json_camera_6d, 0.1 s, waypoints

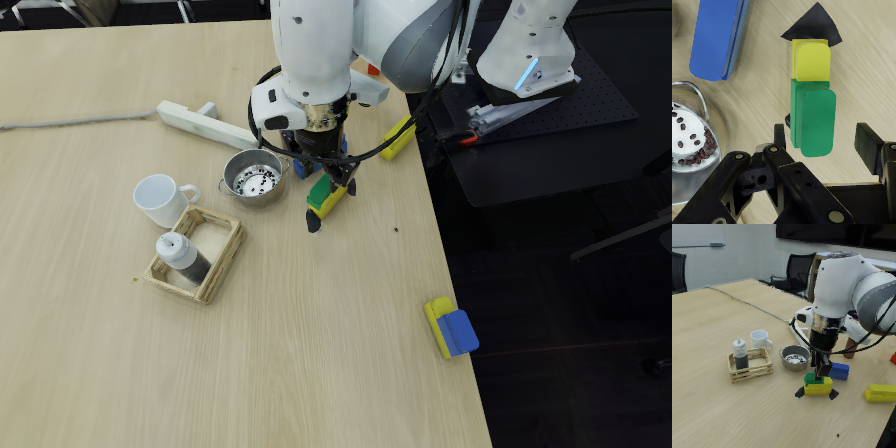R -26 -84 616, 0 45 89, 81 52 -26, 56. Camera 621, 1 -45 -89
{"arm": {"position": [-0.026, -0.084, 0.616], "rotation": [0.580, -0.729, 0.363, 0.815, 0.518, -0.260], "gripper": 0.056}}

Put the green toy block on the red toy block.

{"arm": {"position": [-0.027, -0.071, 0.636], "rotation": [0.575, -0.729, 0.371, 0.818, 0.515, -0.257], "gripper": 0.056}}
